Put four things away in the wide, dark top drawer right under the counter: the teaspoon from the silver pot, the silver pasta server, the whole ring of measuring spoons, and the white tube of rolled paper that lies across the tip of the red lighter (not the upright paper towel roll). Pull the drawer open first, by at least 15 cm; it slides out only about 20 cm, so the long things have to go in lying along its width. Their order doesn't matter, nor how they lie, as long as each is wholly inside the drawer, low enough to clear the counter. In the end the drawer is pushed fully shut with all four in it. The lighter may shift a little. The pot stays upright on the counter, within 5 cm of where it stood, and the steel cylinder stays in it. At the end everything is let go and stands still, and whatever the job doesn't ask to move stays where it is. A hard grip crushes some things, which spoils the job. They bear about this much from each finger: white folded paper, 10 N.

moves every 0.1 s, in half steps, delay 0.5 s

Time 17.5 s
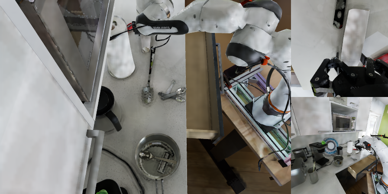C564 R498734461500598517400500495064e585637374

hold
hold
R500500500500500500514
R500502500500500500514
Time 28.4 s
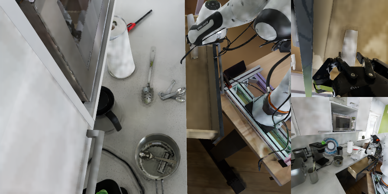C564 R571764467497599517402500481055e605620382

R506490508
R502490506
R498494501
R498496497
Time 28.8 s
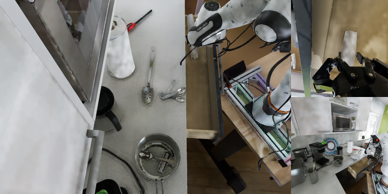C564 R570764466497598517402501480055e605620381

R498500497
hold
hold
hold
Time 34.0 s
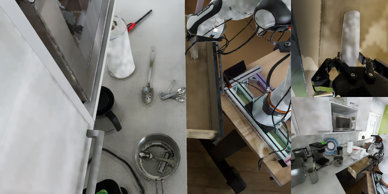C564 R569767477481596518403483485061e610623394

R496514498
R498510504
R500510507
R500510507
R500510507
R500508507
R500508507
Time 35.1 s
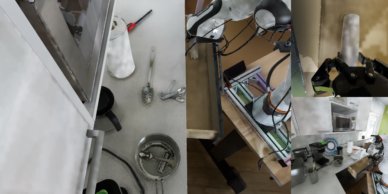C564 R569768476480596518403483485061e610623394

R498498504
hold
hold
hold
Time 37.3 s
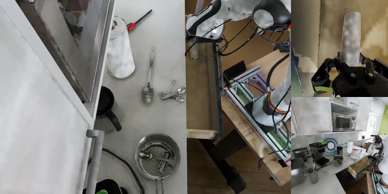C564 R568769477480596518403483485060e609624395

R502496489
R502492479
R504492468496500498500
R505494459490500497500
R510498456479498495500
R512502459469498495500
R514504468464498494500
R511506477461498494500
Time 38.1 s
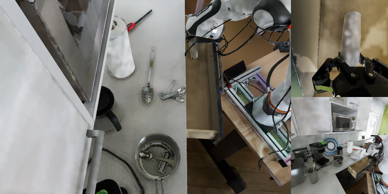C564 R568769476480597517403483485056e609624395

R505512484464498494500
R503522490466498495500
R500532497478500496500
R501540504488500497500
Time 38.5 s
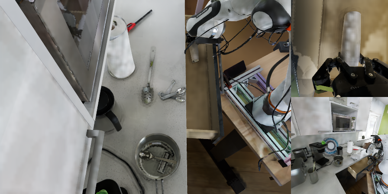C564 R569771470483598506402484485056e608624394

R497532507
R495522504
R492510503
R491502504
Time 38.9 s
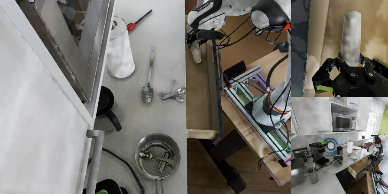C564 R571771467486598487402485487056e608625396

R490500503500500503508
R491500501500500503508
R493502500498500501507
R496502501
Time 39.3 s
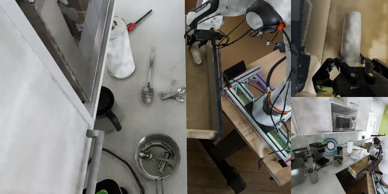C564 R572776467488598484402486487056e607629398

hold
hold
hold
hold
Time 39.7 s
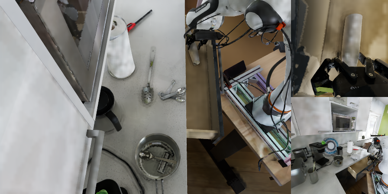C564 R571776467488598484402486487064e606629399

hold
hold
R503478498
R507454500
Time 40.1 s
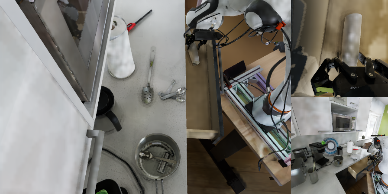C564 R570776467488598484402485488065e607629399

R509416499
R508382497
R507358493
R505348486
R506348478
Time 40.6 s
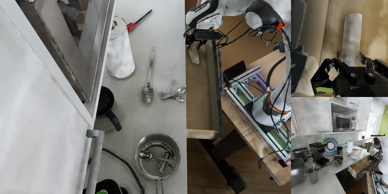C564 R570776468488598483402486487065e607629399

R508354474
R505360466
R501364460
R475384434501504502500
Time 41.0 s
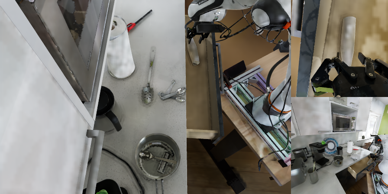C564 R571765470489598483402486487065e610624396

R453402411503508500500
R423436380503510498500
R405462359505512496500
R395480349506512495500
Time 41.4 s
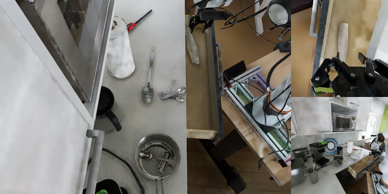C564 R571741471489598484402487487065e618614388

R392488351508512497500
R394490357509512499500
R395490361509514499500
R395490366509514499493
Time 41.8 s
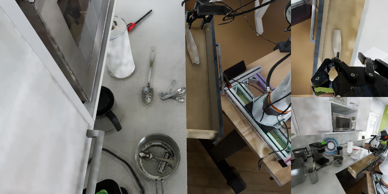C564 R564728464489598486401488490065e624609380

R395490369509514499493
R393490370509514499489
R390488372510514497494
R385490376509514496489
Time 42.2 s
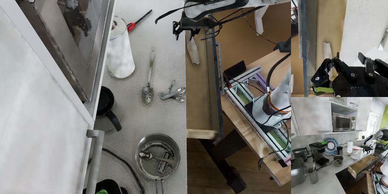C564 R545725440494599489400493496065e624606372

R379494378509514496493
R379500378506512495489
R379504378507512493493
R413506417504508492495
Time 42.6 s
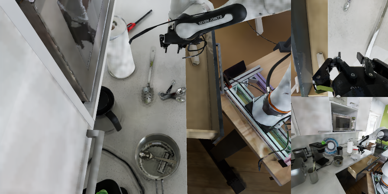C564 R528724420496600493400496503054e622606367

R446506455502506496500
R476506488
R492502503
hold
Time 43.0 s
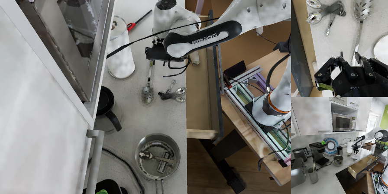C564 R511722400497600498401498510041e616608363

R499498496
R500500493
R499500491
R499502491
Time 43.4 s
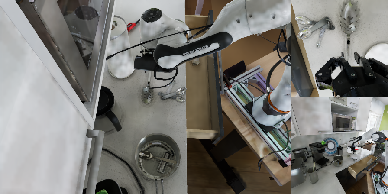C564 R503723393499600500401499514038e610611361

R498502494
R499502496
hold
hold
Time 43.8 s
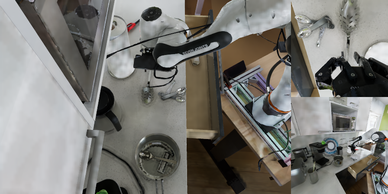C564 R503722393500600500401500514038e609612361

hold
R495518494
R491536487
R491548487500498500500
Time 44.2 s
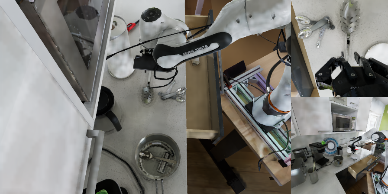C564 R503722393500600500401500514038e609612360

R489554488
R491552494
R493548497
R496532501
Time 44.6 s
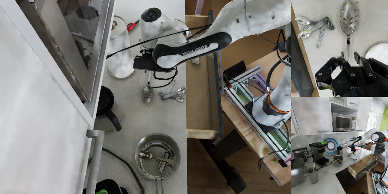C564 R503723392500600499401500514038e609612360

R497518500
R497508500501498504462
R499502498501498504462
R499500498501498504465
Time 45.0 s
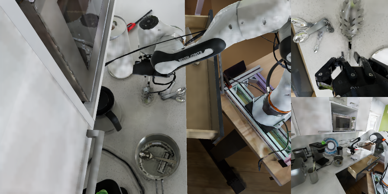C564 R503730390502600499401502514038e606614360

R499500498501498504475
R499502498501498504485
R503502498500498503490
R505480496498498501490
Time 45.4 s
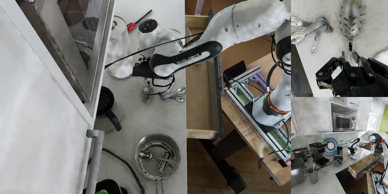C564 R502734390502600499401502514030e604615360

R508460497500500500490
R508440497
R508422497
R512432499
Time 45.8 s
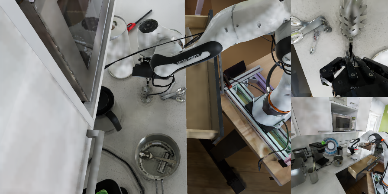C564 R501734391501600500401501513010e604615360

R513450501
R512470503
R511484505
R512490506503500493490
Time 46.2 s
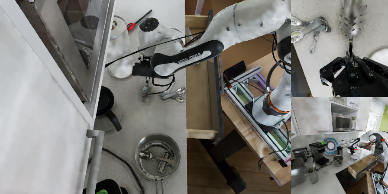C564 R500731390499600500401499513010e605614360

R512490506503500493490
R507488507
R502488506
R500490503
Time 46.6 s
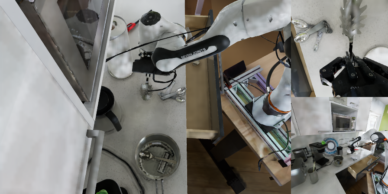C564 R501725390498600499401498513010e608612360

R498494501
hold
hold
hold
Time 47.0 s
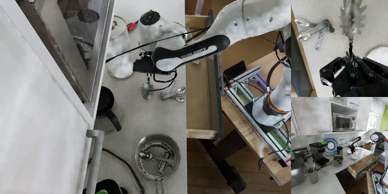C564 R502724390500600499401500512010e608612360

hold
R553504516
R607506531500498500490
R656506545498496501490
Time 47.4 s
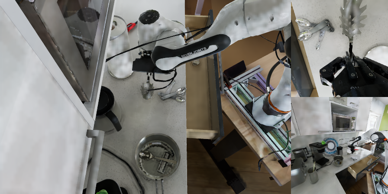C564 R502723390501600500401501513010e608612360

R683502548498492504490
R695498544497490507490
R697498540497488510490
R695500534497478510490
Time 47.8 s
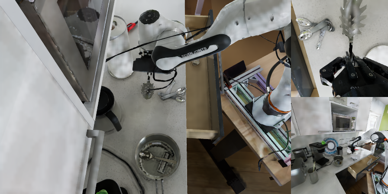C564 R504723392502600500401502513010e610611360

R692502534497466512490
R677516530497448512490
R665526526497434512490
R618556513497448512490
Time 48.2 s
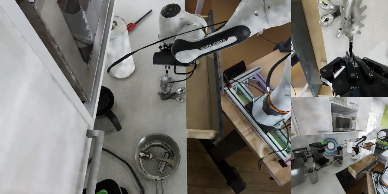C564 R528725401505600501401505513010e624605362

R578584503498466511490
R536606496500482510490
R512622496502488506490
R499630498501492504490
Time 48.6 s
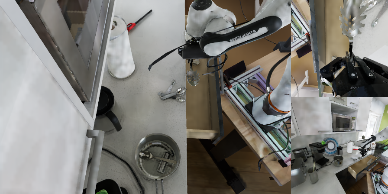C564 R556726410505600500400505497010e644601363

R492638503502496503490
R491636509
R493634515
R495616516506496501490
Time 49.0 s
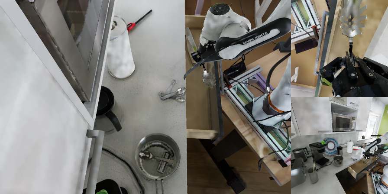C564 R569737411502600499402501481010e649601364

R494600519506496501490
R492586523506496501490
R493578525
R494554526
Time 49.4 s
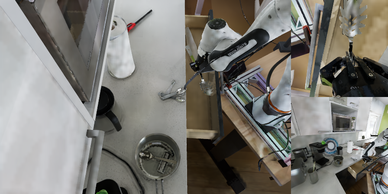C564 R569755408500600497402499480010e632603366

R496534522
R496518522
R496508518
R497504517504498505520
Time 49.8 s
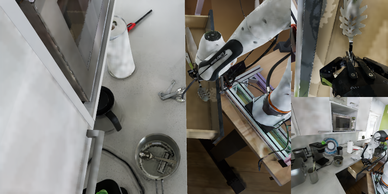C564 R569769408501600498402500479010e615609366

R499502516504498505520
R502504513502500503520
R503504508501500502510
R502504503
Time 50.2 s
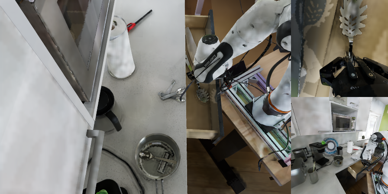C564 R569774409502600498402501479010e609613368

hold
hold
hold
hold
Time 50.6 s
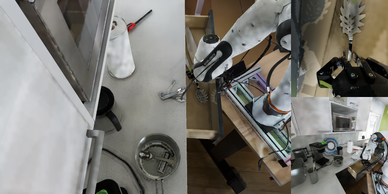C564 R569774410500600499402500479030e609613369

hold
hold
R507472500
R512444499
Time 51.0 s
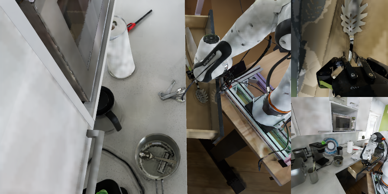C564 R569775411500600499402500478030e609613369

R512410496
R511382485
R513362473496502501500
R514354465493504500500
R519350462491504501500
R520350463492504503500
R512354459494502502500
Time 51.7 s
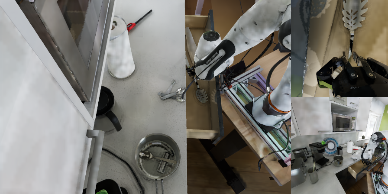C564 R569771414500600502403501477030e611612368

R503360456
R470388435497472500500
R441416419499444498500
R412452399500422497500
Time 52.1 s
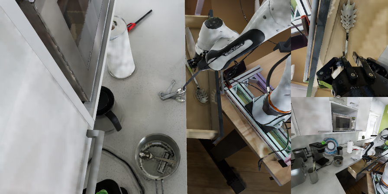C564 R567750414501600502403502477030e633603366

R393480387502410496500
R384498381503408493507
R378506383503406490507
R373510389503406490518
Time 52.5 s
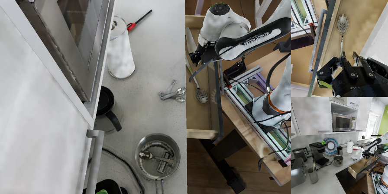C564 R564731408498600499404498470030e652600365

R369510395504406492512
R368510396504406492523
R368510396506406491513
R408508431504434492512
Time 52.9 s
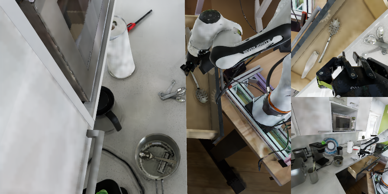C564 R548726390496600499427496432035e649601364

R445508465504462492500
R480506497504484492500
R499500508503494493500
R506496508501498494500
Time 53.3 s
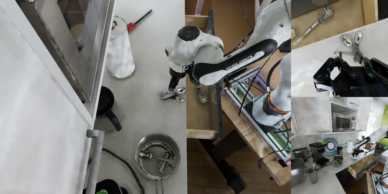C564 R530726375496600498462497408050e635602359

R507494507
R506496505
R505496504
hold
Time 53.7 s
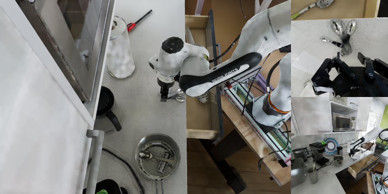C564 R518728365498600500489499401062e623605354

hold
hold
hold
R500520497500498500500
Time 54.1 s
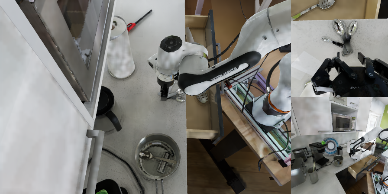C564 R519728366500600500489500401062e623605354

R500540497
R502554499
R500562497
R498550497
R498534497
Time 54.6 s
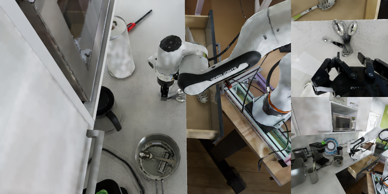C564 R519727366500600500489500401062e622605353

R496518495
R496510495
R496506495499500506460
R496506495499500506460
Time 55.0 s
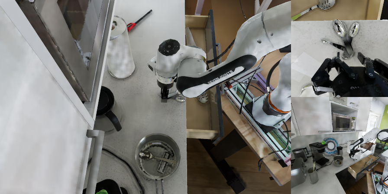C564 R520733366502600500490500400062e620606353

R499506496498500504460
R501506494497500502460
R502504496498500501461
R503504498498500501461
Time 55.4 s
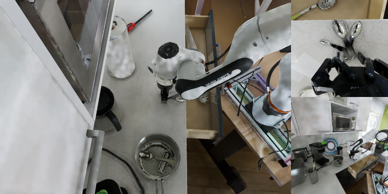C564 R520735366502600501490501400061e618607352

R504484499500500500461
R506462498
R506440498
R507422500
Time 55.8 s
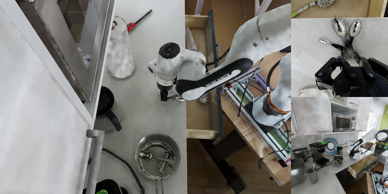C564 R519736366500600500490500400039e618607352

R508432501500500497467
R508448504502500496475
R506468508504502495482
R505482511505502496488
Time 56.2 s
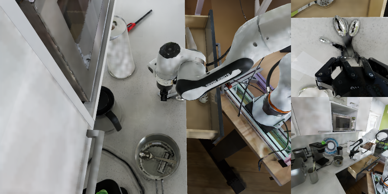C564 R518735366499600500491500400036e619607352

R504486512506502495500
R504488512506502495500
R503486510505502496500
R500488507
